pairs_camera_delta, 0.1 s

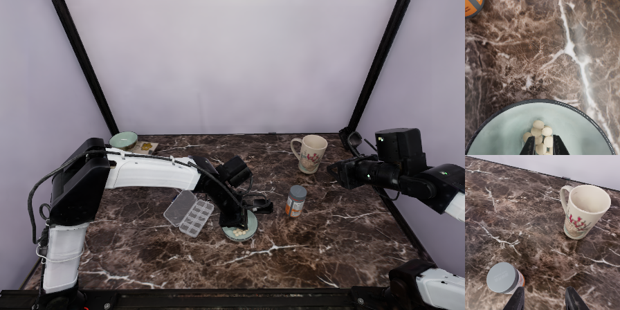R 292 36 628, -30 -6 95, 93 -24 28, 38. L 35 210 676, 45 71 54, -8 64 -77, 17. Camera 655, -1 -76 -65

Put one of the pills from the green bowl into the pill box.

R: grip=-1 | L: position x=+8 y=+9 z=+14 rotation rx=+0.1 ry=-0.4 rz=-0.7 grip=-1
